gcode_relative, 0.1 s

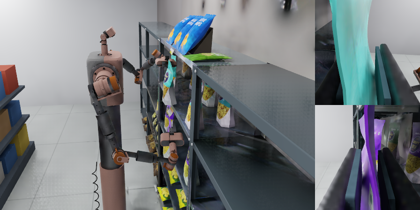R 409 -103 -136, 12 98 15, 99 -12 2, 10. L 422 90 251, -1 -100 1, -100 1 6, 11. Camera 87 -1768 654, 13 93 -34, 99 -14 0

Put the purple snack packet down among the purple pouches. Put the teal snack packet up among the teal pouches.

T1 G91 G1 X4.5 Y3.3 Z-0.8 A0.0 B0.0 C0.0 S0.0
T2 G91 G1 X3.1 Y-4.7 Z0.1 A0.1 B0.2 C0.5 S0.0
